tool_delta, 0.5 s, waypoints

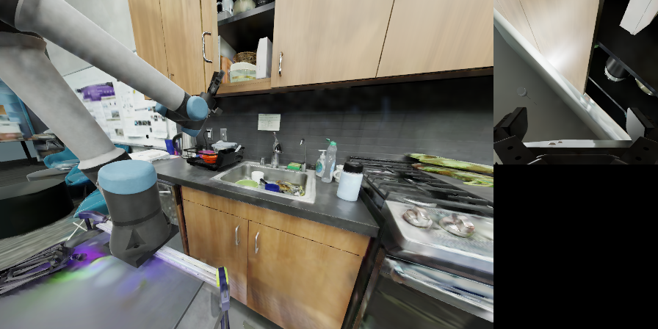R -121 -213 711, 50 -85 18, -33 0 94, 85. Camera 302, 0 27 96, 100 -2 0

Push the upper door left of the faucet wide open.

R400507438520500470501
